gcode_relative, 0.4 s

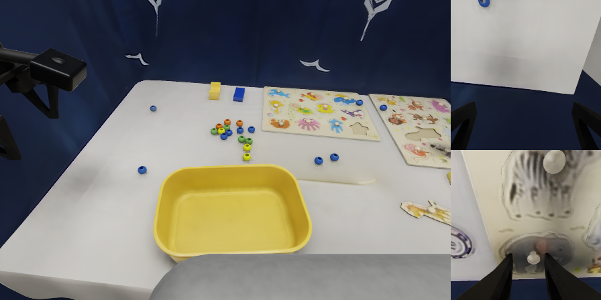R 398 -536 21, -4 -13 -99, 98 -19 -1, 30. L 304 341 179, -4 0 -100, -100 -1 4, 90. Base. Camera 61 61 390, 70 0 -72, 0 -100 0

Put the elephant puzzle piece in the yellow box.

T1 G91 G1 X3.0 Y-0.2 Z0.2 A-0.2 B-0.4 C0.2 S29.7
